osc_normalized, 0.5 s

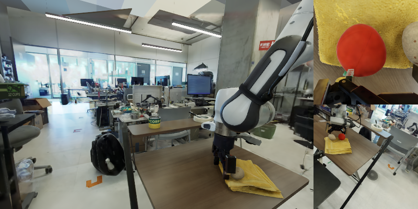R 590 73 14, -3 1 -100, -88 47 3, 89. Camera 266 513 372, 90 -39 -17, -39 -92 3

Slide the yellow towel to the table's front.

[0.032, 0.059, 0.403, -0.005, -0.005, 0.006, -1.00]
